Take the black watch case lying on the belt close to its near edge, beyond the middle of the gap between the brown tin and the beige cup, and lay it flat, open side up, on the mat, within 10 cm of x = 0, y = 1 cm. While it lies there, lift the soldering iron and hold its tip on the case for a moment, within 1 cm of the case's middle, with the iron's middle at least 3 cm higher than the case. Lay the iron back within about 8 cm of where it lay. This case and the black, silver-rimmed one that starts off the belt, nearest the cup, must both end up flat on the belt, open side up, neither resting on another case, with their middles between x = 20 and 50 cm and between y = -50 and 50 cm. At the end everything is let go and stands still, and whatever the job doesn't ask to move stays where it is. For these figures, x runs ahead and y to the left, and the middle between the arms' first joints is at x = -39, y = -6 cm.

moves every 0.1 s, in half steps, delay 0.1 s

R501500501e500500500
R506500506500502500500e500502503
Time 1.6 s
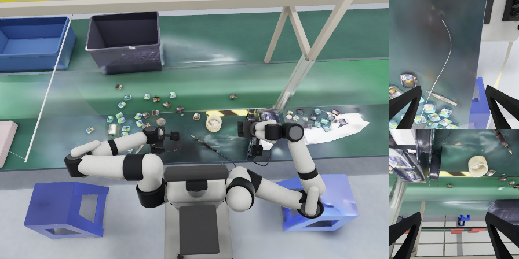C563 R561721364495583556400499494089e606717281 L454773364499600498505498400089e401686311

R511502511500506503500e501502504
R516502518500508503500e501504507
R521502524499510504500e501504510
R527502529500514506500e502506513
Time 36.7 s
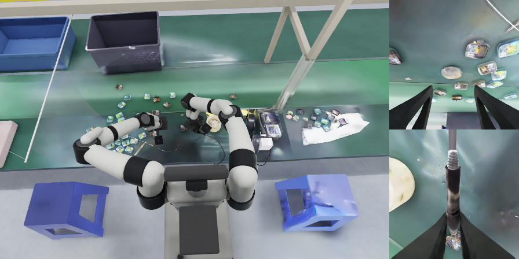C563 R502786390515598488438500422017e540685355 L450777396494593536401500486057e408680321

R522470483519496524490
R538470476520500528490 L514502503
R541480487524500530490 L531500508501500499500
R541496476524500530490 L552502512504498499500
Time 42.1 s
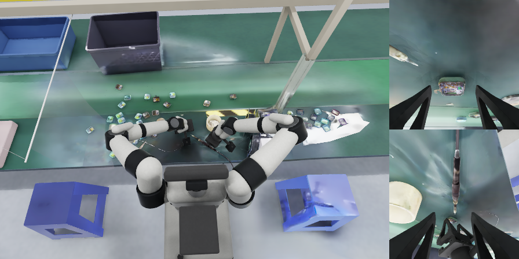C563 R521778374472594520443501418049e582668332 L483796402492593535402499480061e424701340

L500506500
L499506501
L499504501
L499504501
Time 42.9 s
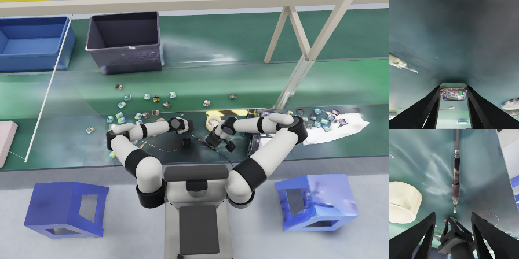C563 R521778374472594520443501418049e582668332 L483798402492593535402499481035e424702340

L499498501500500500492
L499498501500500500492
L499480501
L497462500
L500450497
L496440504
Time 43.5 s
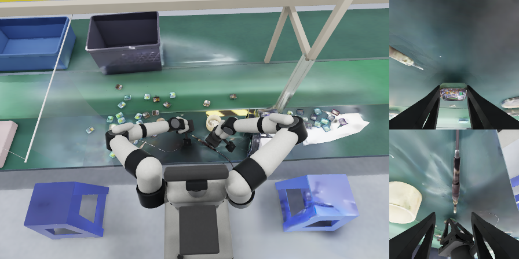C563 R521778374472594520443501418049e582668332 L484794401493594535402500481035e424701340

L493460504
L494482503
L496496499
L499498496
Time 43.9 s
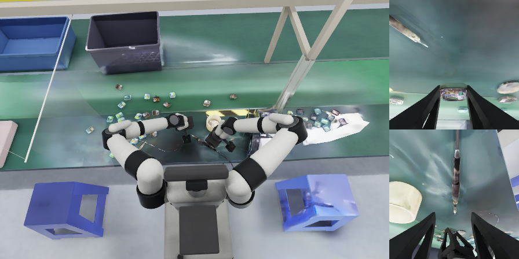C563 R521778374472594520443501418049e582668332 L484789403493593536402500481035e423697340

L499498496
L499498496
hold
hold
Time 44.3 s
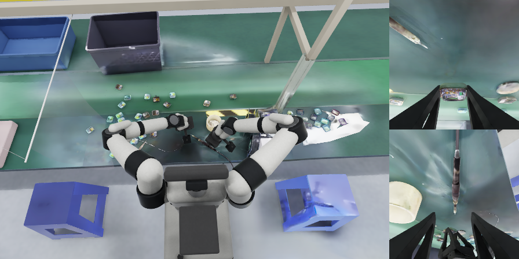C563 R521778374472594520443501418049e582668332 L483789402493593535402499481035e423697340

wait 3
L500498528
L500498554500498500490
L501498576
L510498572500498500490
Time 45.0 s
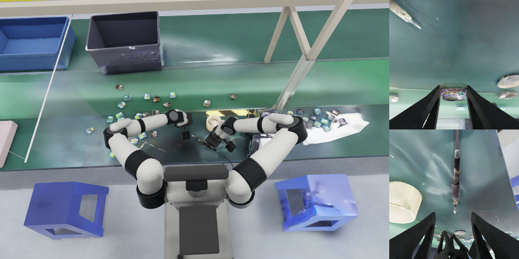C563 R521778374472594520443501418049e582668332 L481787411490593536402498479035e426698342

L516502561
L515502565500498497490
L513502569
L510502566
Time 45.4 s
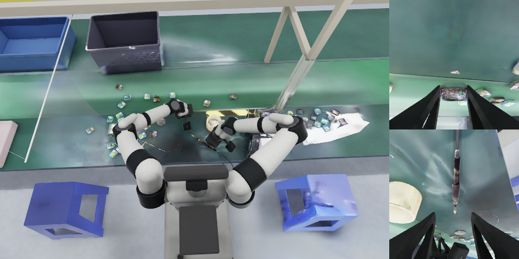C563 R521778374472594520443501418049e582668332 L482787425490593535403498477035e434700347

L513502566501500499490
L513504569
L515502565500500500490
L517518551
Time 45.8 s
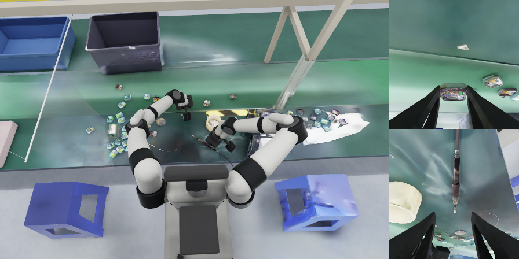C563 R521778374472594520443501418049e582668332 L481786439489593535403498476035e447703352

L522536541500502497490
L520546517
L521546496
L518534493
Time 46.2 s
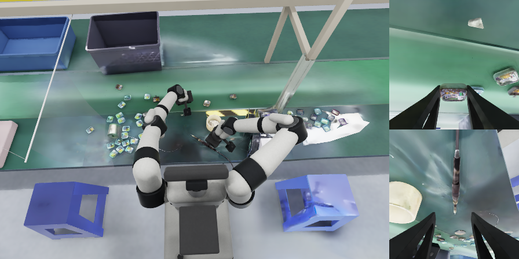C563 R521778374472594520443501418049e582668332 L483792445490593536403499476035e460705356

L510524496
L504518496
L504516496
L504514496
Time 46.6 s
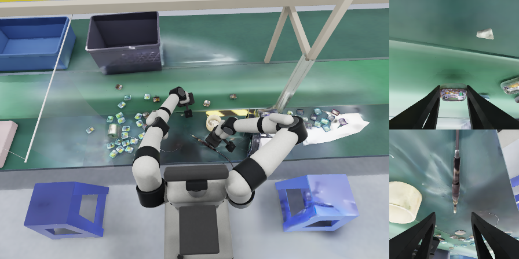C563 R521778374472594520443501418049e582668332 L483795445490593535403499476035e461708356

L506512497
L507510496
L508510497
L508506500500500500520
